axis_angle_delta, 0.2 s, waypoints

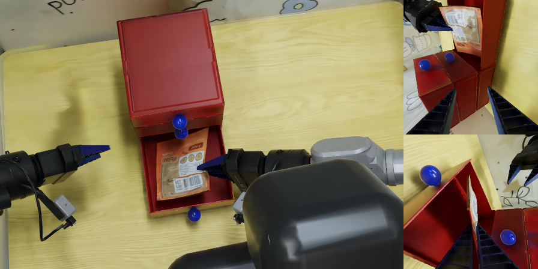R 288 57 86, 22 86 -45, 45 32 83, 9. L 354 257 144, 14 -84 -52, -1 53 -85, 52. Camera 48 109 1266, 26 -6 -96, -21 -98 0

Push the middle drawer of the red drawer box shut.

right position: 0.2 0.8 -0.1; rotation: -0.52 0.76 -0.38 7.8; gripper: 3.0
left position: 0.0 0.0 0.0; gripper: 5.2
